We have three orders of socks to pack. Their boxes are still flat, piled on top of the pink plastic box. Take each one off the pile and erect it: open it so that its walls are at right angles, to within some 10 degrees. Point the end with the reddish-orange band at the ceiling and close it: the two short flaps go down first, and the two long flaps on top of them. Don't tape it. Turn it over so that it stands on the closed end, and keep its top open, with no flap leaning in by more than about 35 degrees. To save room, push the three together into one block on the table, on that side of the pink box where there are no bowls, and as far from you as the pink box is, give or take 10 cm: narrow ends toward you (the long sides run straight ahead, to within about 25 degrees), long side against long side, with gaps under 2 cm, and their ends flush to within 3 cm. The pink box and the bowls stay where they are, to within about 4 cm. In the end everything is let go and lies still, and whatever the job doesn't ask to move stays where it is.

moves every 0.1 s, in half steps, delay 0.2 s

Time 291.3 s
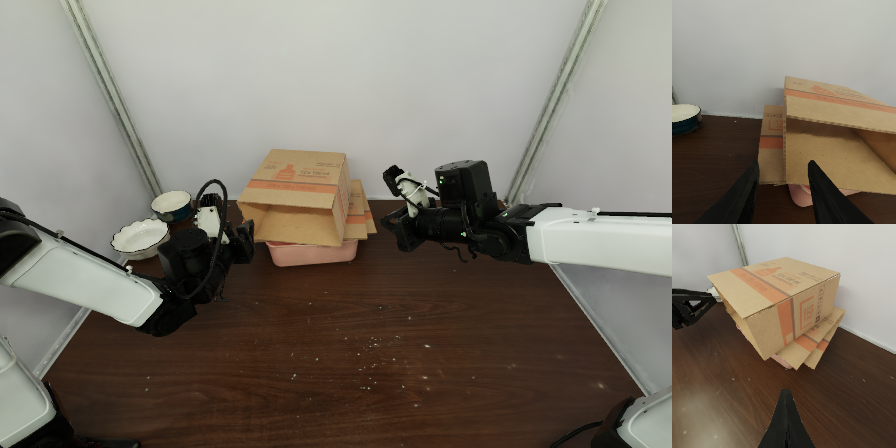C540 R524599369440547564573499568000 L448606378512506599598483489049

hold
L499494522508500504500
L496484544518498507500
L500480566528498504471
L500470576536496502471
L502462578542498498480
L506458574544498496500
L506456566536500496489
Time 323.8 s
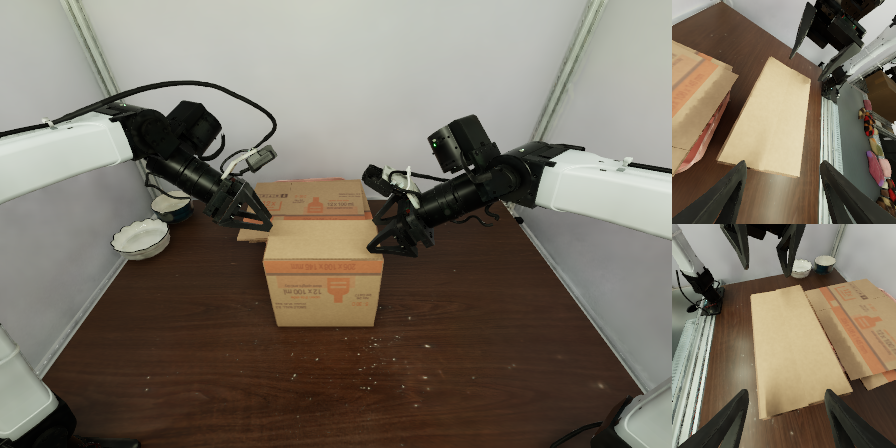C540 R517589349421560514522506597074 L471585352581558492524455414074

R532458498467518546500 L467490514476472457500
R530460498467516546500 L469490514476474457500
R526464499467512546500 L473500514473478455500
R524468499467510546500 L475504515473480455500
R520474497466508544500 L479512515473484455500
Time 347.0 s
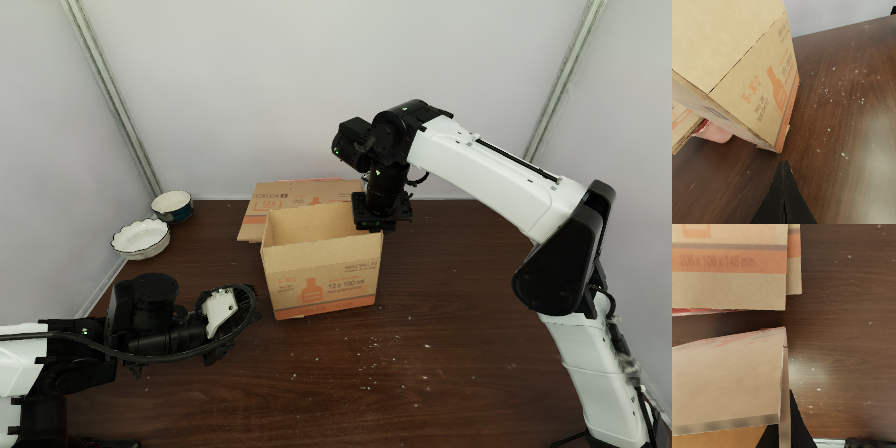C540 R520603362499597524600500506002 L468619329573544552542531415000

L544472532504494492500
L528472532504496494500
L514470533504496492500
L506474536504496494500
L504478538504498496500
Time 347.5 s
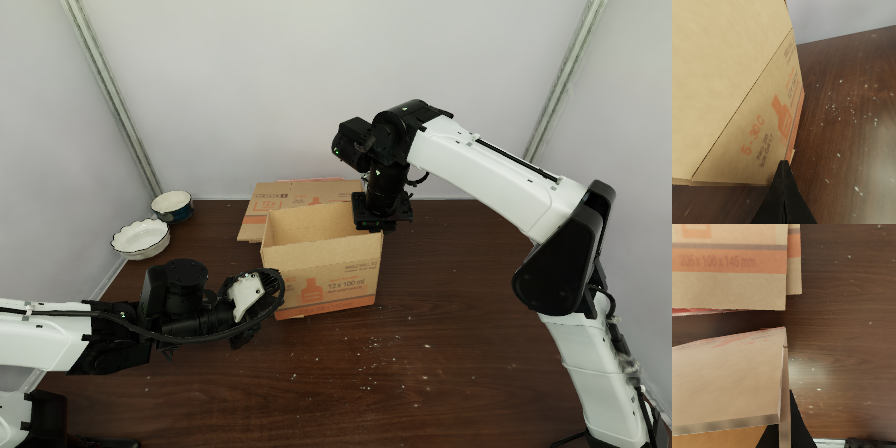C540 R520603362499597524600500506002 L476617334574542553544531416000

L506480530
L509480520
L509480518504502496500
L509480520
L507480524
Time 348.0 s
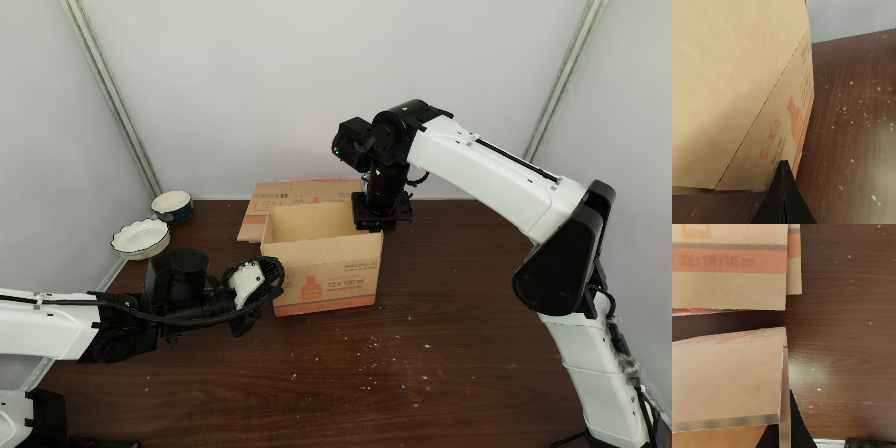C540 R520603362499597524600500506002 L475616339573541555546530417000

L507480526
L509480518504502498500
L511482511504504498500
L510482507504504498500
L510482507
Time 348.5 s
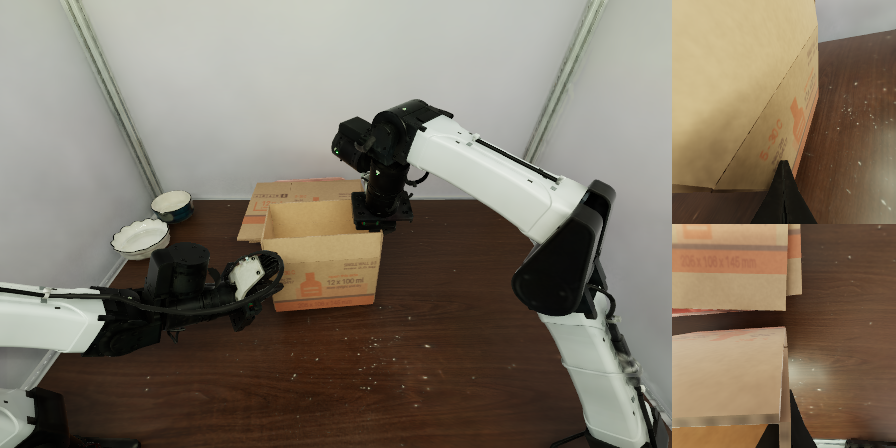C540 R520603362499597524600500506002 L475616342573541555546530417000

L510484507
L510484507
L508486506
L504494504
L500498500
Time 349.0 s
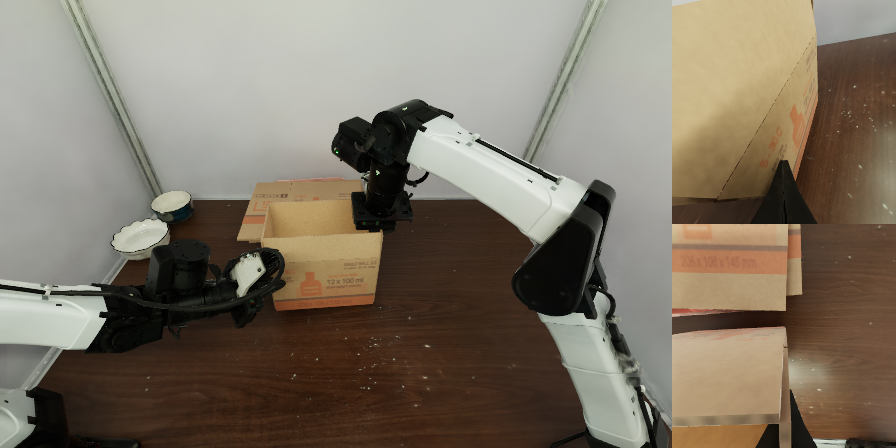C540 R520603362499597524600500506002 L476614343574539555545531416000

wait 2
R506500502 L484502473
R510498503 L469502448
R512496503 L458504432
R527496476498512500499 L435506446490500503500
R539496450498524500499 L418512475482498507500
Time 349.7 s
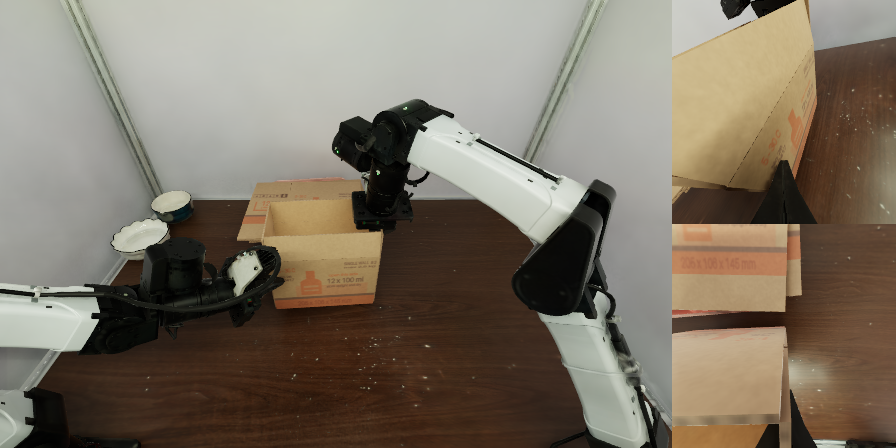C540 R520603362499597524600500505002 L475611340575537555545532417000

R544492433498530500499 L412520495476498509500
R552464435504538506499 L412526507469500510500
R551452439510542507499 L422528508464508508500
R553462443510540505499 L436522508464512506500
R561472446508544502499 L453500523468514498500
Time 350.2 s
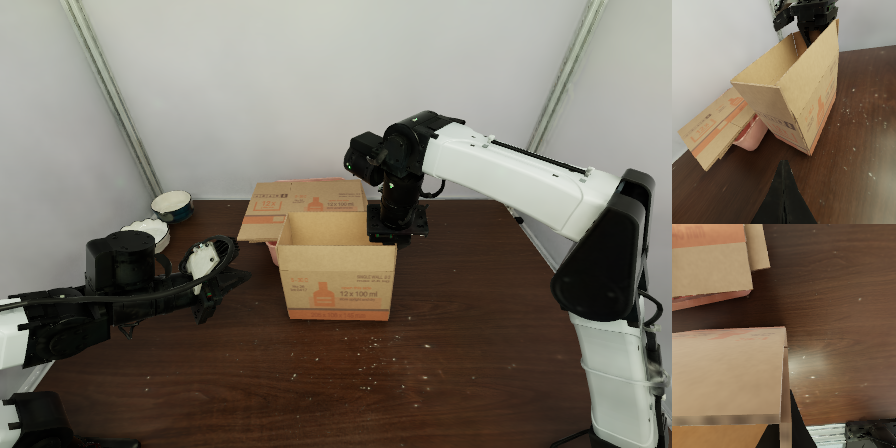C540 R529605354505598519600497492002 L460606341573538557550527418000

R565478448506544500499 L470490528469518492500
R564482454506542498499 L480496531469518490500
R568480454506544498499 L488494541471516486500
R574480454506546498499 L496492542473514483500
R576482456504544496499 L506486544477514483500
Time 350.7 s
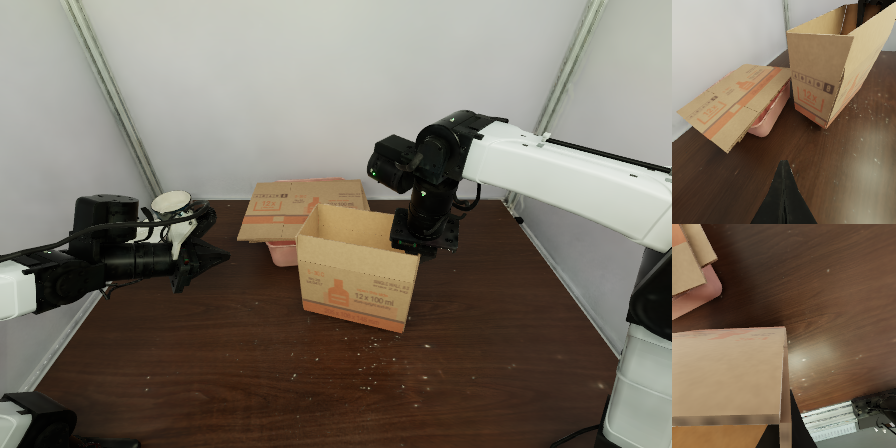C540 R538602345508598518595498469002 L449604352574544551551513415000

R587484453504546496499 L507492524483510487500
R595486453502550494499 L508498500487508491500
R586490459502544492499 L507504482490508495500
R590488461502546492499 L507506482490506497500
R592492459502548492499 L505506484492504496500
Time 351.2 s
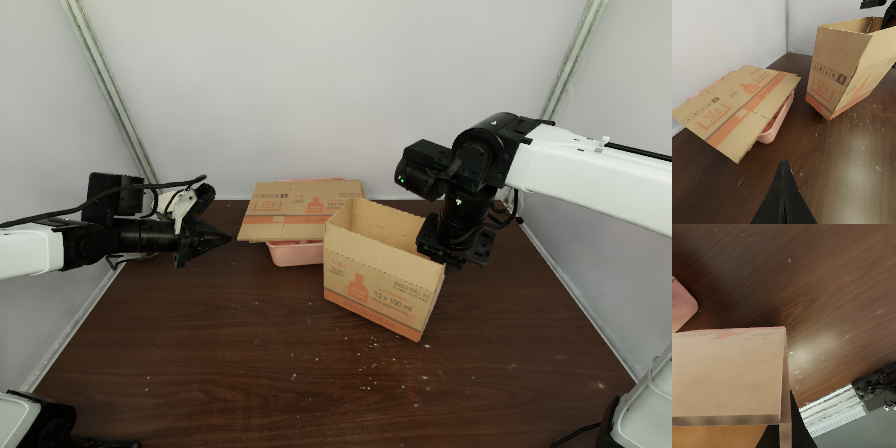C540 R549601337511598516585500447002 L448602361579543545548503412000

R582496463499540490499 L503506486492504498500
R592494467499544490499 L503506488492502498500
R596494469499546490499 L501506490494502498500
R585498471497540490499 L502504494
R593498475499542490499 L500502496
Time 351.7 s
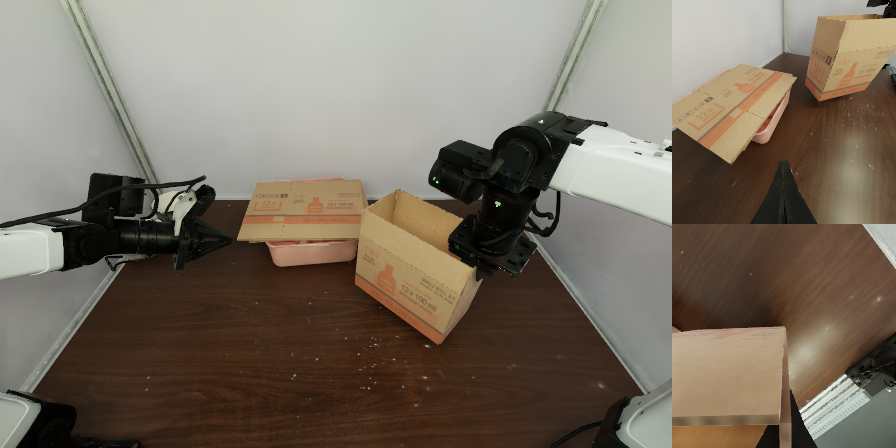C540 R561599333514598514569500428002 L449602360580543542546500411000

R595496479499544490499
R585500479497536490499
R592498489497540490499
R594500493497538490499
R586502491495534490499
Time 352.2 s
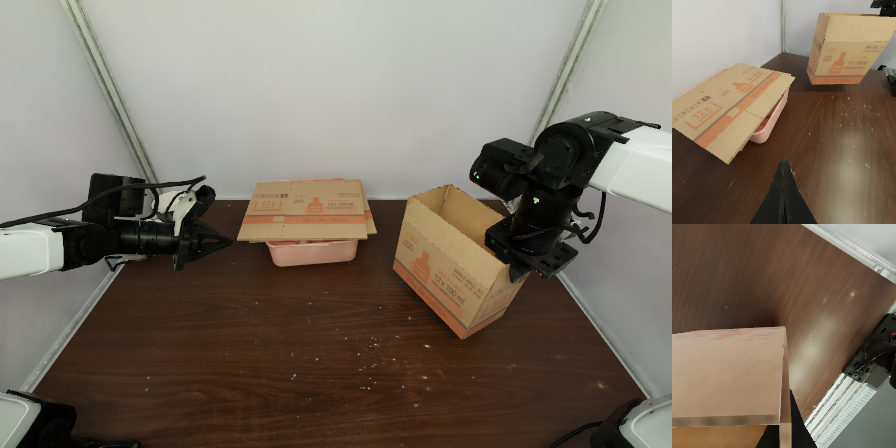C540 R575599333517598510547501412002 L449602359581543541546499411000

R592504499495534490499
R589502507496530492499
R593502515496532492499
R588504531494526492499
R575504548496518492499
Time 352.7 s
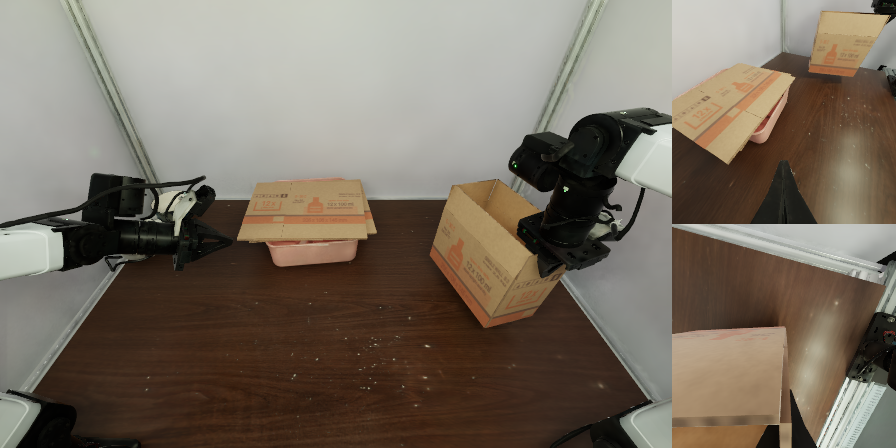C540 R593600336519598504521500402002 L449602359581543541546499411000

R566500566498512492499
R549494553502506494499
R545492558502504494499
R542494562502502494499
R544494576500504494499
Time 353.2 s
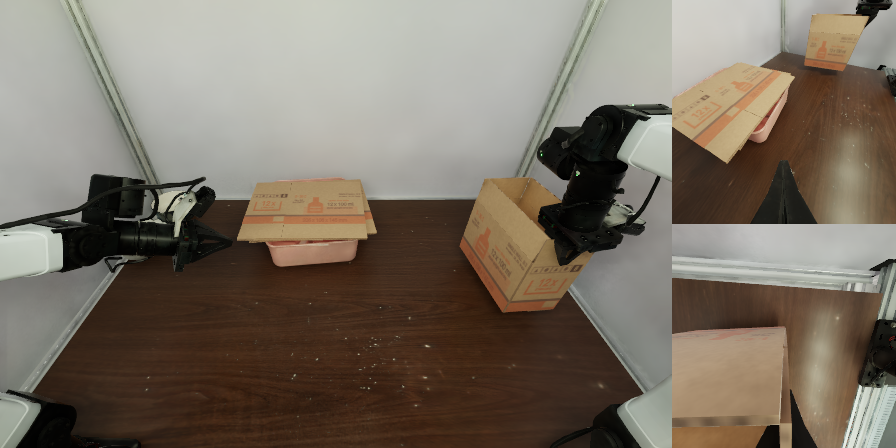C540 R603602345520598499509497400002 L449603359581543541546498411000

R537496560500504494499
R533498560498502494499
R531496560498502494499
R534492574500502494499
R531496554496502494499
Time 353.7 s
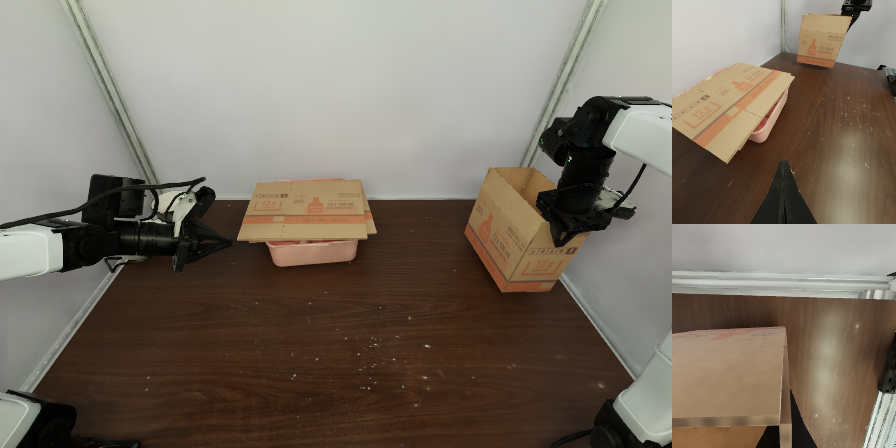C540 R609603359520598499506498400002 L449603359581543541546498411000

R527498549496500494499
R523496547496498494499
R521494553498498492499
R521498549498498492499
R517498521496500492499
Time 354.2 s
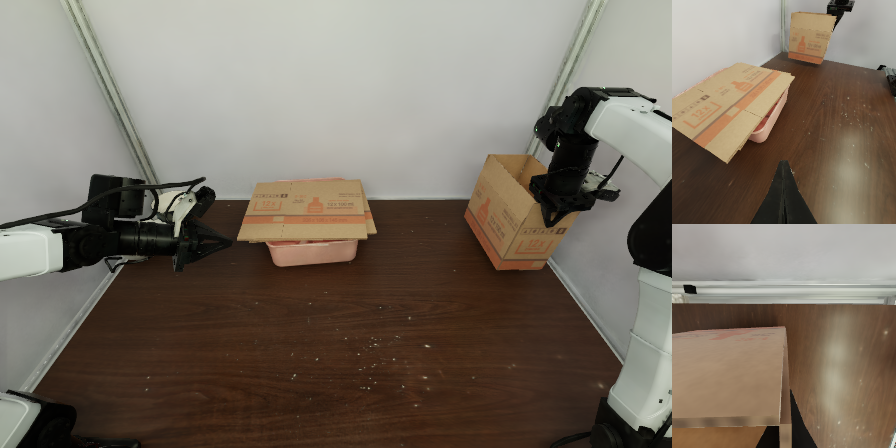C540 R613604375520598502504502400002 L449603359581543541546498411000

R518498507494500492499
R520498503494500492499
R520496503496498492499
R524502499494498492499
R525504489492500494499
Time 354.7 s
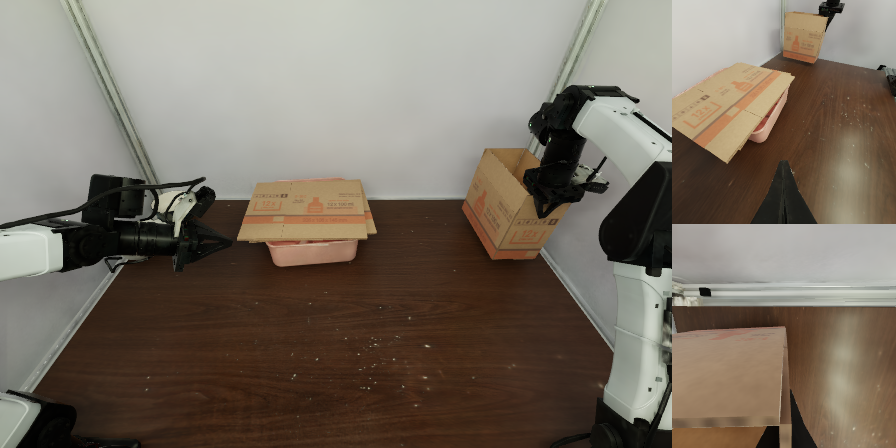C540 R615606383520598504504503400002 L449603359581543541546498411000

R523500489494500494499
R523500489494500494499
R519500489492498494499
R515504489492498494499
R511508489490500495499
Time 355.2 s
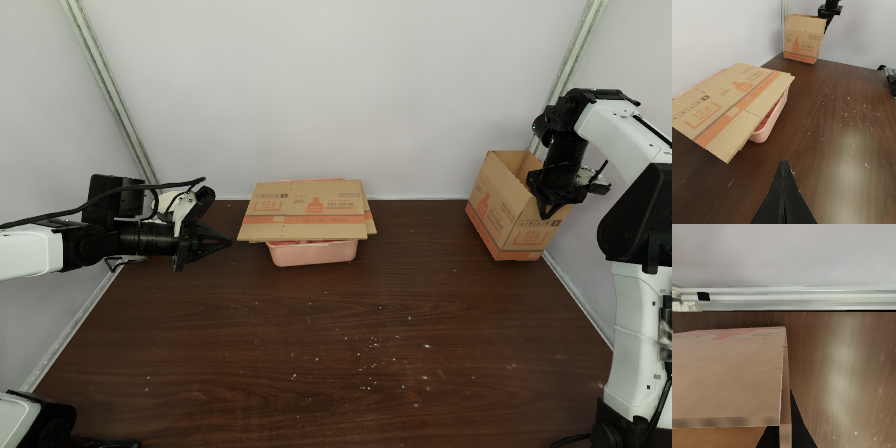C540 R618607384520598502503502400002 L449603359581543541546499411000

R509508487490500495499
R509506487492500494499
R507500486494500494499
R507496486494500494499
R507496486494500494499
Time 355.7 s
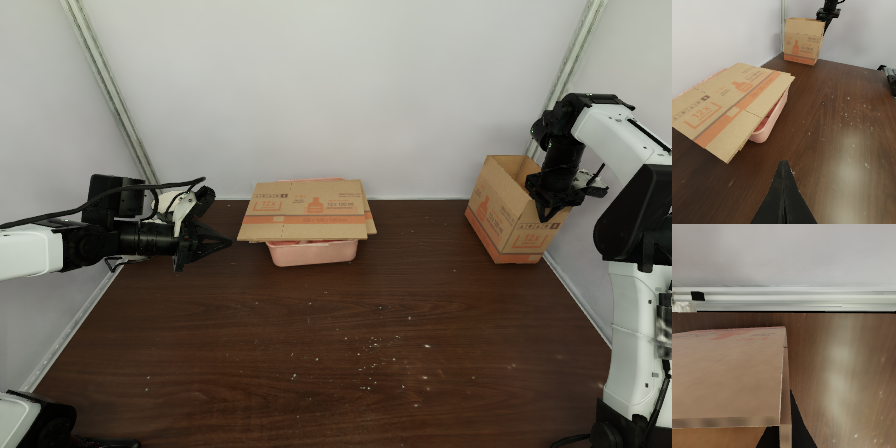C540 R618610384520598500504500400002 L449603359581543541546499411000

R507496486494500494499
R507494486494500494499
R509496485494500494499
R507496486494500494499
R505496490496500496499
R504496492
R502496496
hold
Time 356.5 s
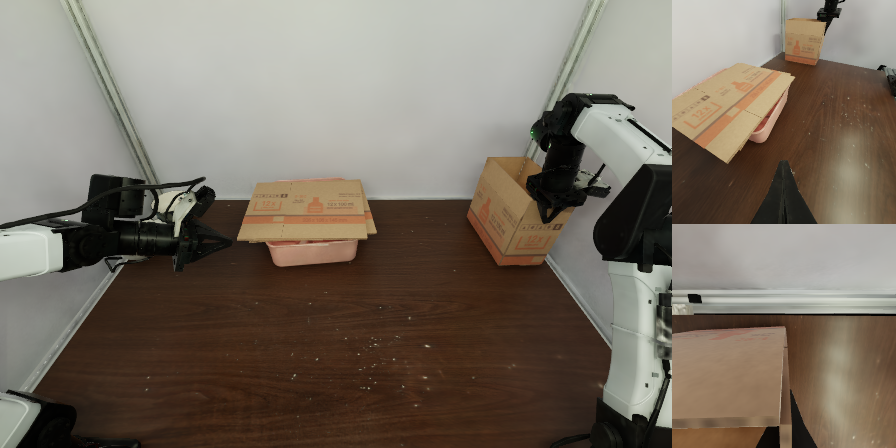C540 R619610383522598498504498400002 L449603359581543541546499411000

hold
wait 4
R500498500500500500534 L490500529500494500500
R500498500500500500534 L481500557500488500500
R500496500500500500527 L476500575500484500500
R500468498510498499500 L475496592502482500500
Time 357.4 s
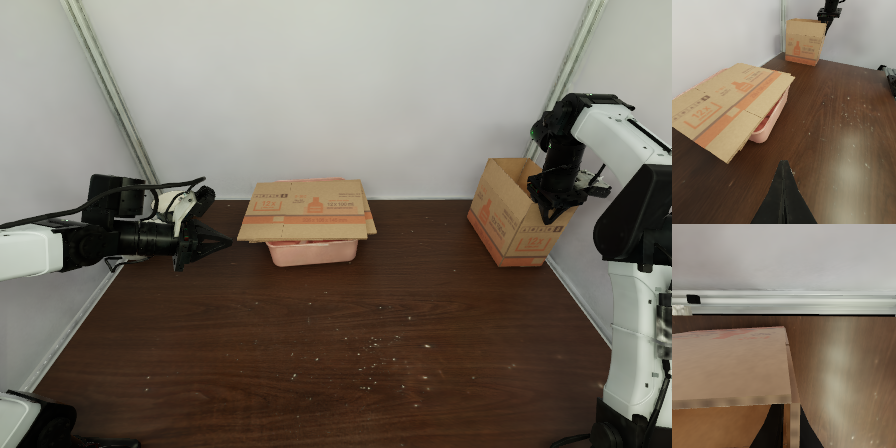C540 R619610383522597498504497400021 L448603359580543541546498411000

R500440496518498499500 L475486596506482500500
R500414492526498499500 L476484600508480500500
R500420492524498499500 L482486575506484500500
R499414490526500499500 L482490579506482500500
R497418488526500501500 L481492585506480498500
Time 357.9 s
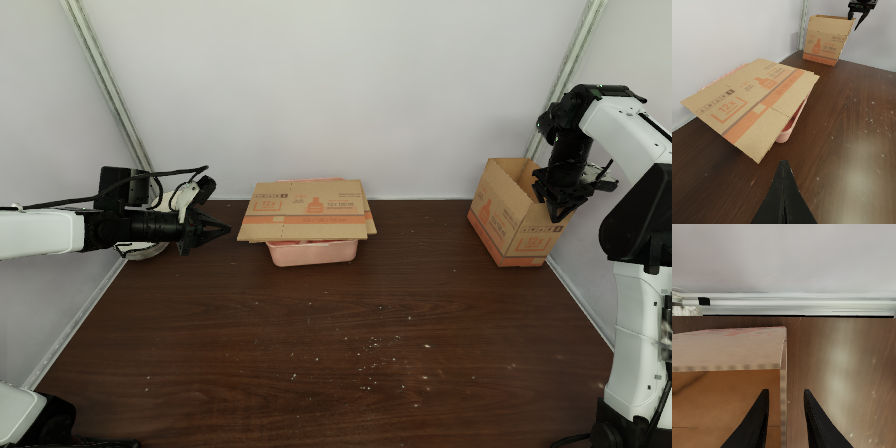C540 R620603382523597503504503400034 L443605373576544548555498416000

R497420488526500503500 L477494597506478498500
R497418484532500502500 L476498606506476498500
R495418484538500504500 L474498608506474498500
R493432486538498504500 L478496605508474498500
R484452497536498504500 L480502605508472498500
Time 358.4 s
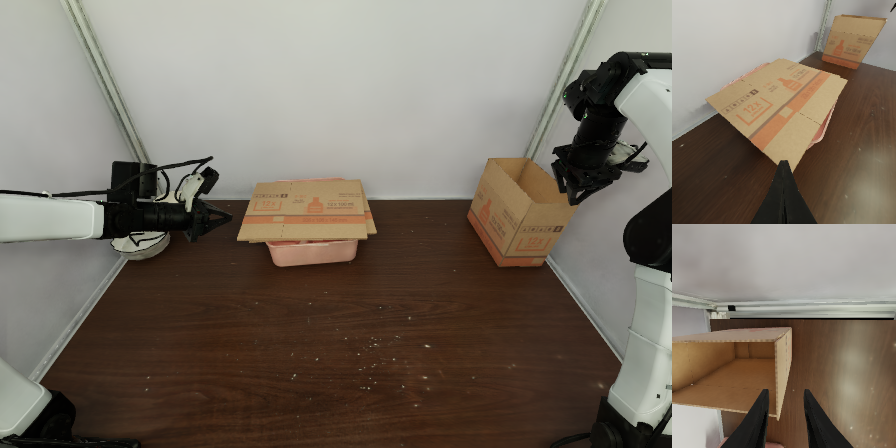C540 R620589378525595517503516401034 L440608387571544556563498422000

R477470511534496506500 L480506607508470496500
R471486520530496506500 L482508605508470496500
R446492533524486505466 L484510605510468495500
R420492543518476505466 L486512605512468493500
R401492550514468503480 L488510603512468493500
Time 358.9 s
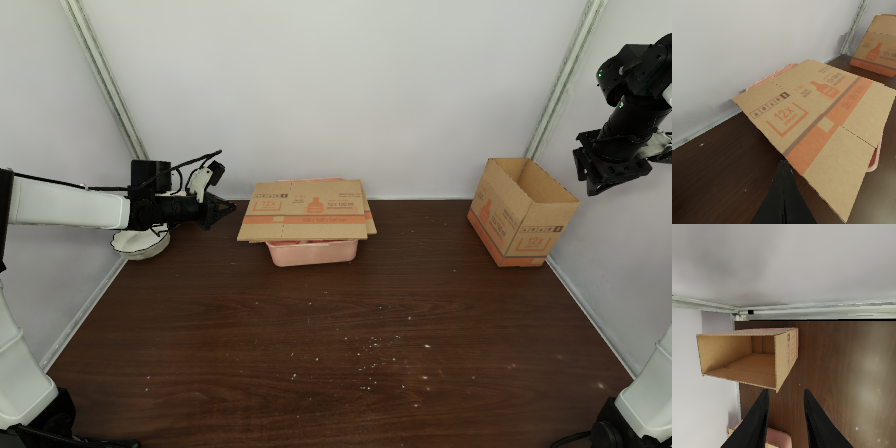C540 R620580373526591532504532405027 L437613403562543566573498432000

R395498548508462504500 L493524587512476495500
R397498550508460502500 L498532568510484495500
R405498549508462502500 L503534552510490497500
R399504550506458500500 L506516540508494498500
R397506550504456500500 L508494532510496497500
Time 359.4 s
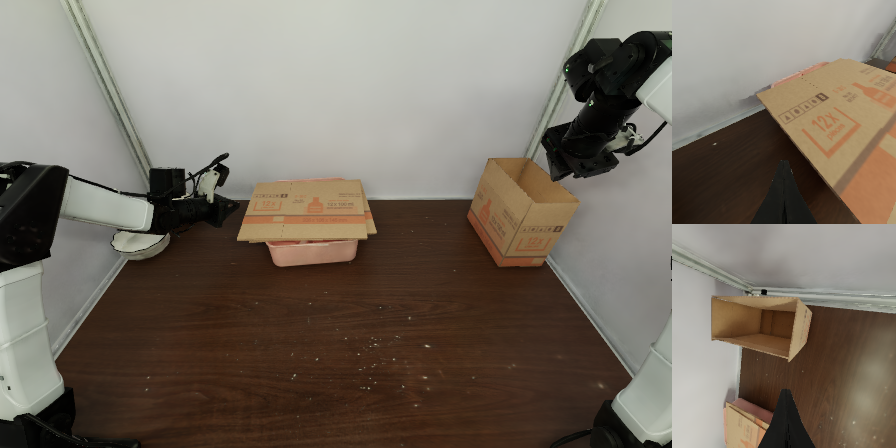C540 R603578378520589540523536409000 L434624416553541574582497443000

R405504549506460500500 L510476528512498497500
R401506550506458500500 L507472526512498497500
R398510546504456500500 L509478522508498500500
R410508543506460502500 L507484520506498500500
R404512543506456502500 L507488516
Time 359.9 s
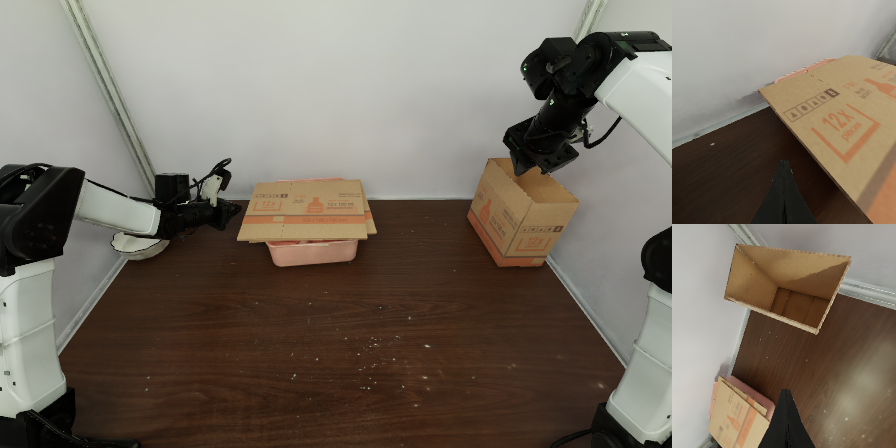C540 R590578382515589544542534416000 L434625418552539576583498444000

R400514544506452500500 L506498508
R412510541508460502500 L504506500
R402512546508454500500 L502506500
R398514546510450499500
R391516552512444499500
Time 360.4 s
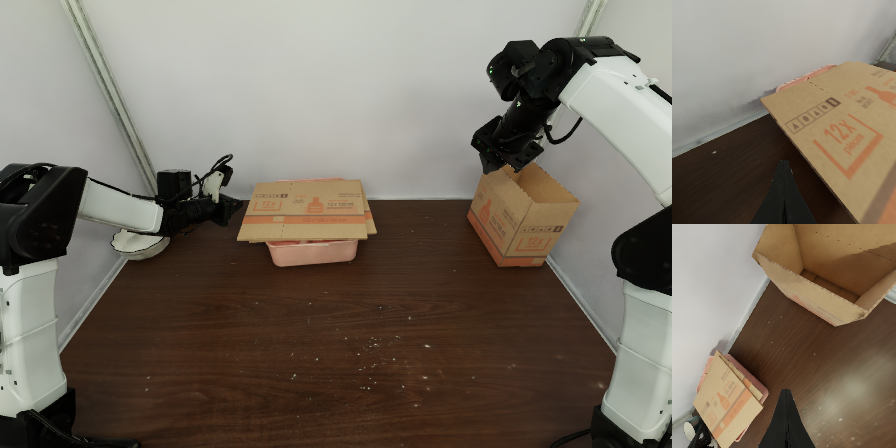C540 R577580386508588546562532428000 L435623420552537577583499444000

R385522553512440497500
R387524552514438497500
R391524552516438497500
R395526550516438499500
R397528550516436499500
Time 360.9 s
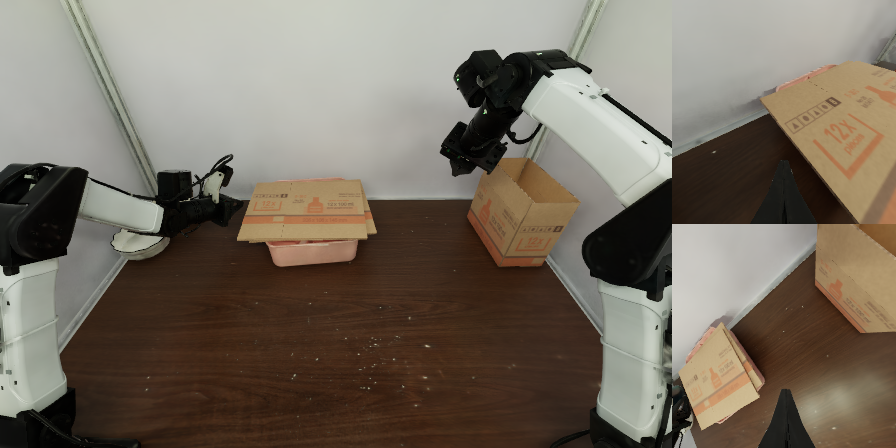C540 R562584392499588548582529450000 L435623420552537577583499444000

R399536550516436497500
R401540548518436497500
R404540545520436499500
R406542543520434499500
R412552541520434497500
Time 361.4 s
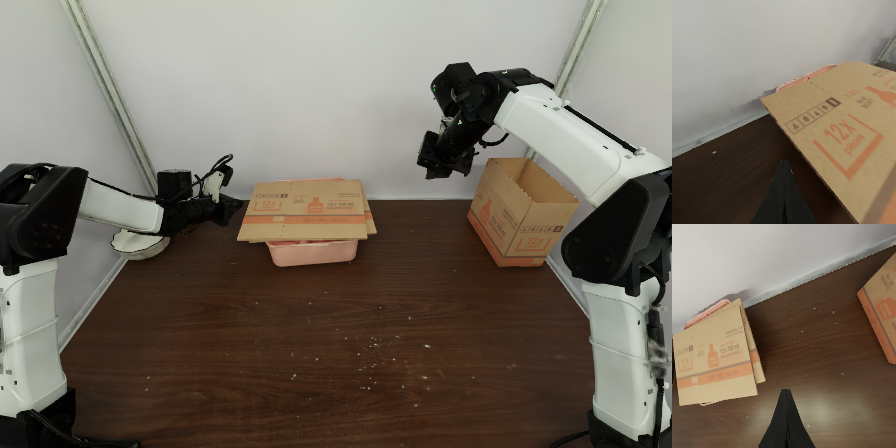C540 R550589398487585551595526481000 L435623420552537577583499444000

R416558541520434497500
R418566537520434497500
R420564537522434497500
R424566536524434499500
R430566536524434499500
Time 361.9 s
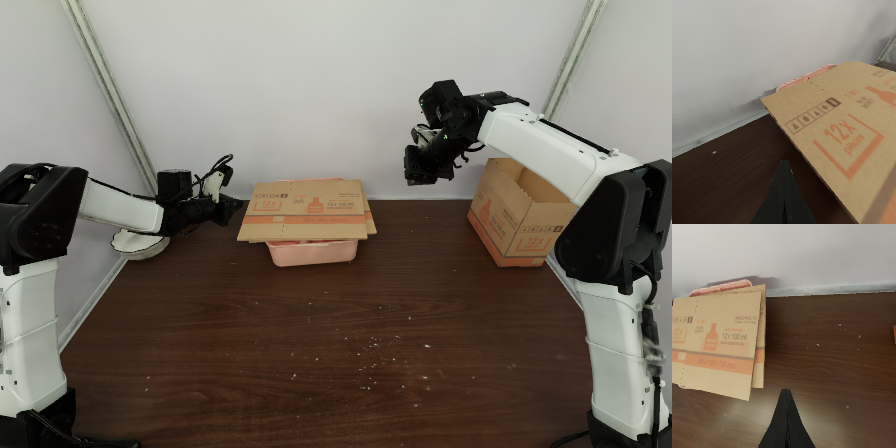C540 R542598403475582551597519517000 L435623420552537577583499444000

R436568534526434501500
R444568535526434501500
R450572531526434501500
R456572535528436500500
R466576532530438502500
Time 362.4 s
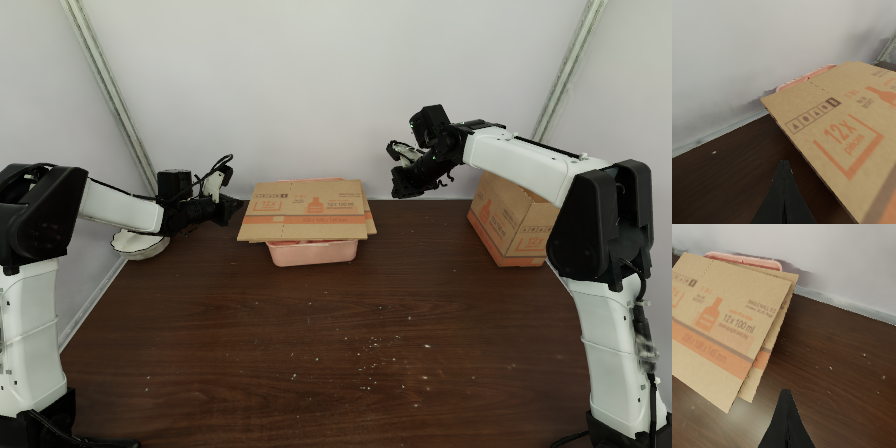C540 R535609406464580548587511547000 L435623420552537577583499444000

R467574526528440502500
R469558520524450505500
R467546520519464509500
R467538518515474511500
R469536514509482512500
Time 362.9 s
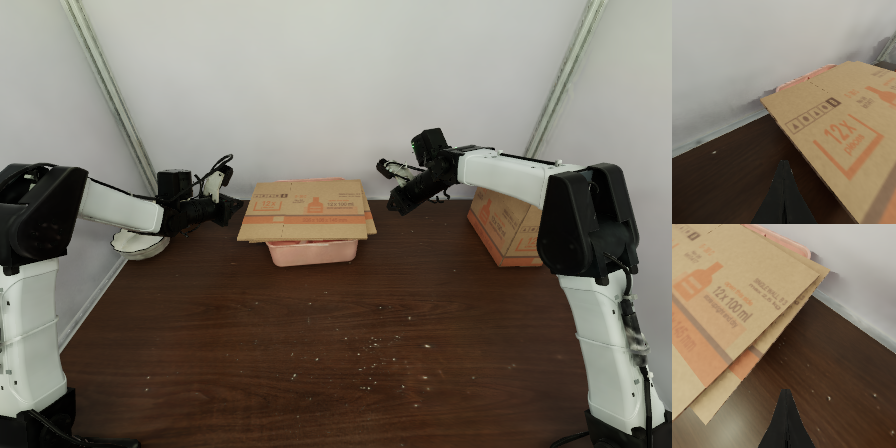C540 R535621411455577545571500571000 L435623420552537577583499444000

R473540512505486512500
R476540509503488512500
R478538509503490512500
R478536507503490512500
R478536507501490510500
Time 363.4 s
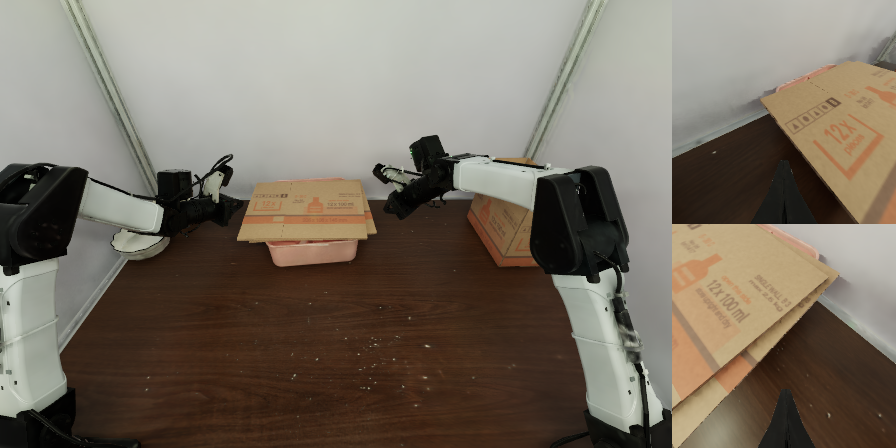C540 R534625413452575545567498574000 L435623420552537577583499444000

R478536505501490510500
R478530503501490510500
R478518503503492512500
R478508503503492512500
R478508503503492512500
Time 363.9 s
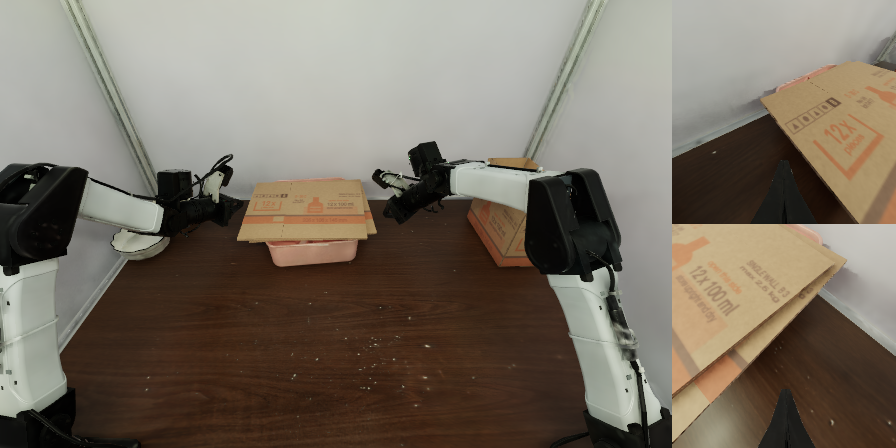C540 R534629414452576545567498575000 L435623420552537577583499444000

R478510501503492512500
R480510501503492512500
R486512499500494508500
R492510498498496504500
R496504500
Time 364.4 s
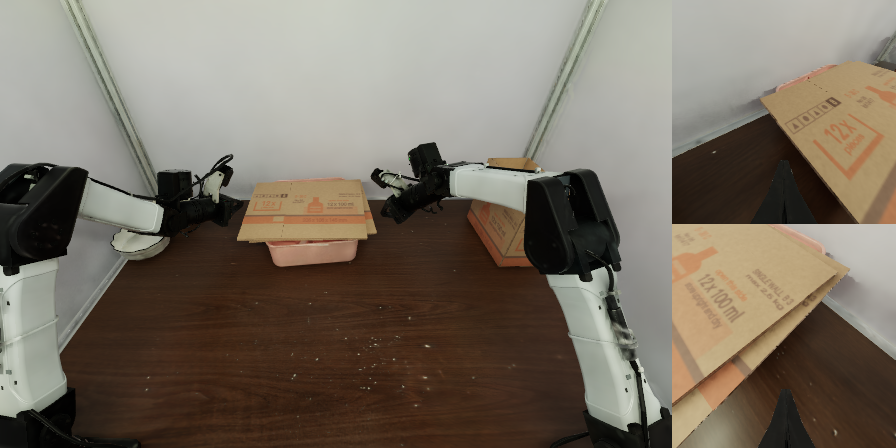C540 R532629414448573545565499576000 L435623420552537577583499444000

hold
R500494502
R502492502
R502492502
R502492502
R502492502
R502492502
R502494502
R500494502
R500494502
R500492502
R500496502
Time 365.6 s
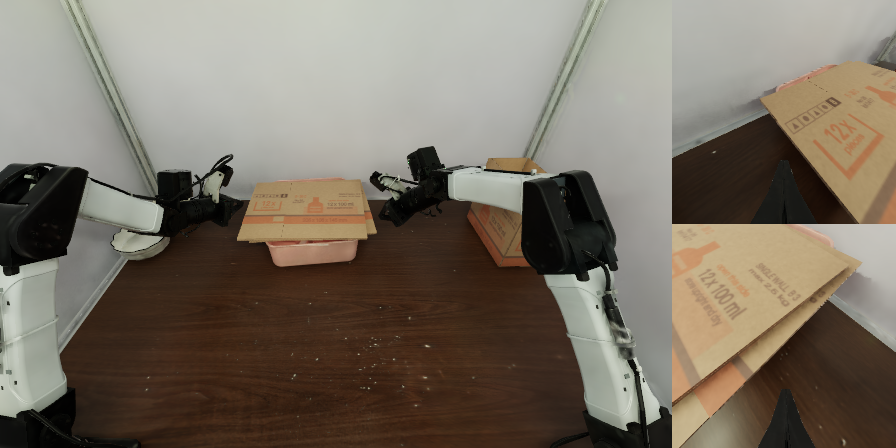C540 R531631414446573543564501577000 L435623420552537577583499444000

hold
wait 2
L500494502
L502490504
L502490504
L502490502
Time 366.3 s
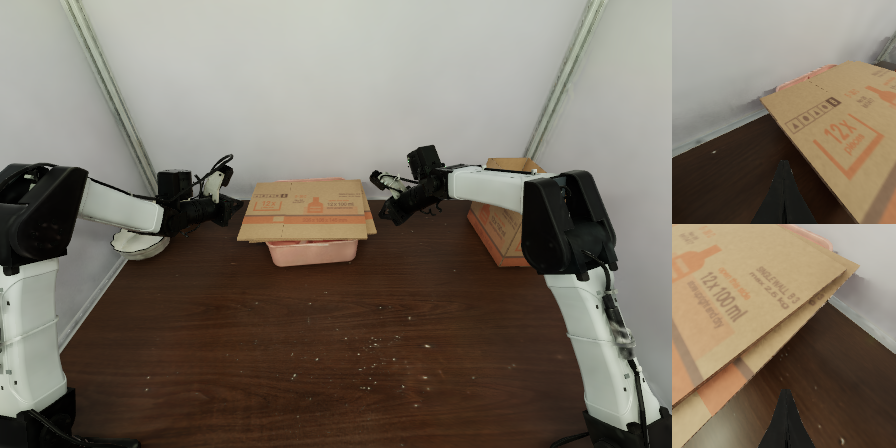C540 R531630414446573543564501577000 L435623420552538577583499444000

L502494500
L502496500
L502494500
L502494500
L502494500
L502494500
L502494500
L502494500
L500494500
L500494500
L502494500
L500494500
L500494500
L500494500
L500494500
L500494500
L500494500
L500496500
L500496500
L500494500
L500496500
L500496500
L500496500
L502492502
L502488504
L502488504
L502490502
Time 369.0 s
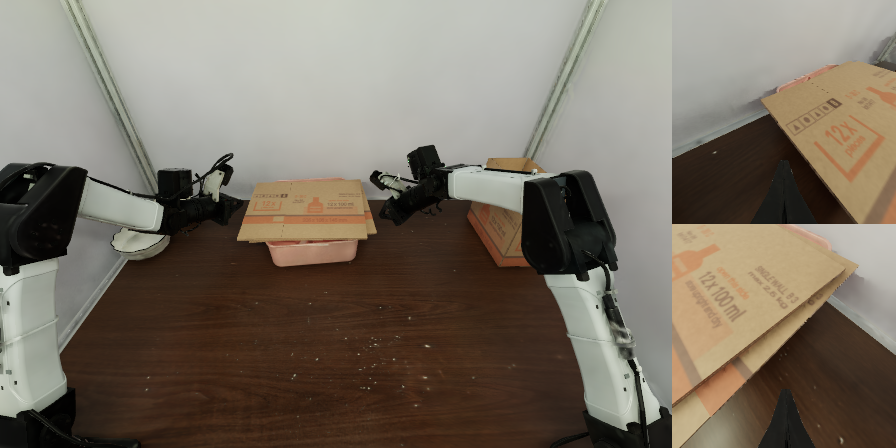C540 R531630414447573543564501577000 L435622420552538577583499444000

hold
hold
hold
hold
L500504502
L500506504
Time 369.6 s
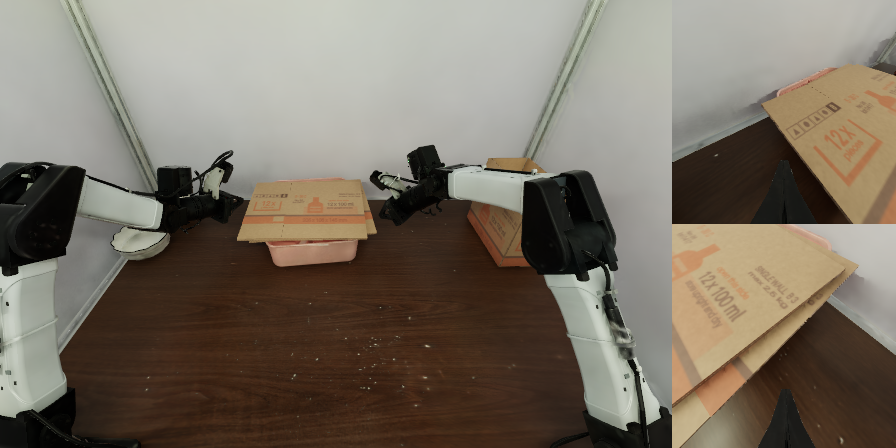C540 R531630414447573543564501577000 L435621421552538577583499444000

L500504504
L500506504
L500508502
L500510502
L500512500
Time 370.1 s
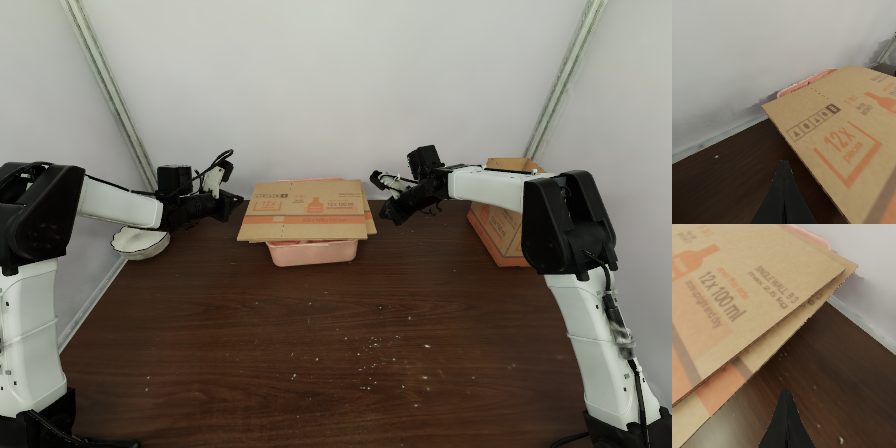C540 R531630414447573543564501577000 L435620421552537577583499444000

L500510500
L500510500
L500510500
L500510500
L500510500
L500510500
L500510500
L500508500
L500508500
L500508500
L500508500
L500504500
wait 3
R494494494502502502500 L514498497500502500500
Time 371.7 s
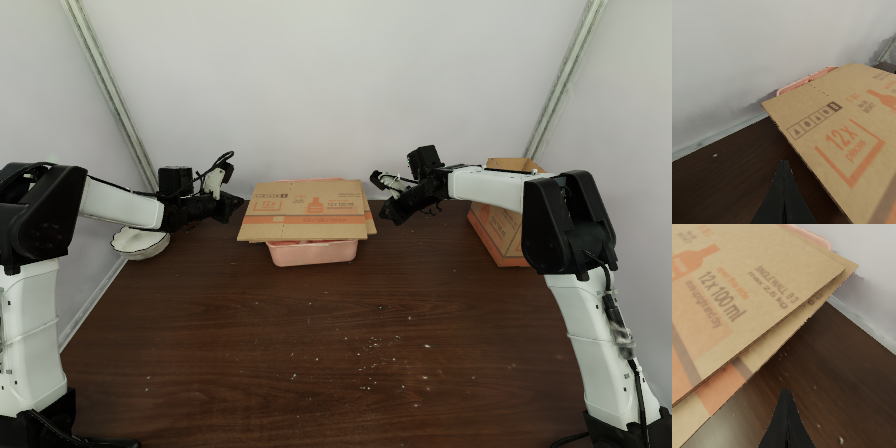C540 R531630414447573543564501577000 L435622421552538577583499444000

R487488489502506502500 L526500493500504500500
R489490489 L537500490500508500500
R495494486 L543500488500508498500
R495490486 L541502488500508498500
R495484488 L539502488500508498500
R497484488 L537504486500508498500
R497484488 L533506486500508498500
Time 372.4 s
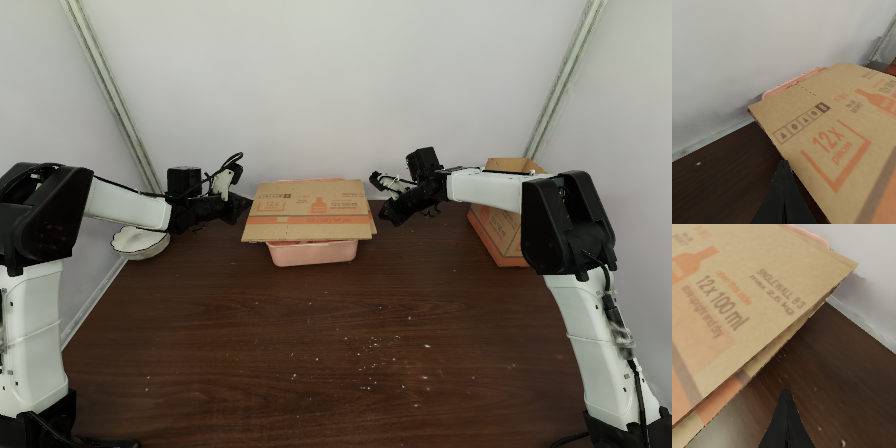C540 R531631415448572545565500576000 L442622419555538574580499441000

R497484488 L529504488500506498500
R496484494 L520506491
R498490498 L516508491
L516508491498504500500
R502508500 L515510489
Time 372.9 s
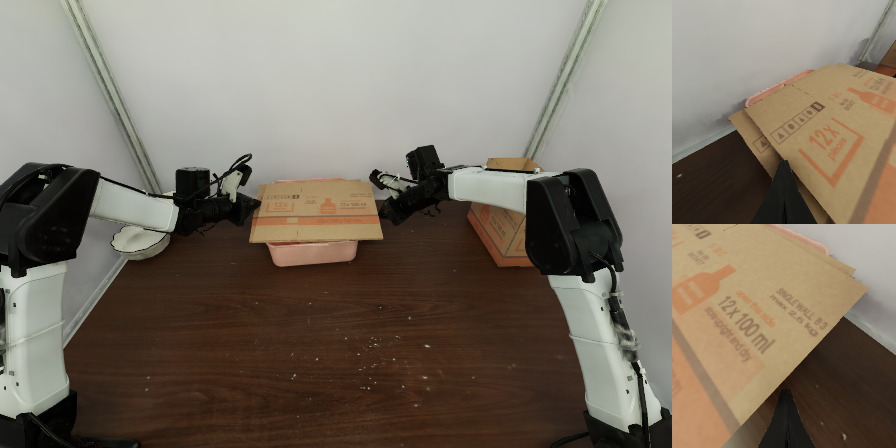C540 R530629413448572546566500575000 L448621418558536573578500437000

R502508498 L519510489496504500500
R502508498 L519510487496506500500
R500506498 L517510487496506498500
L515510489496506498500
L515510489496506498500
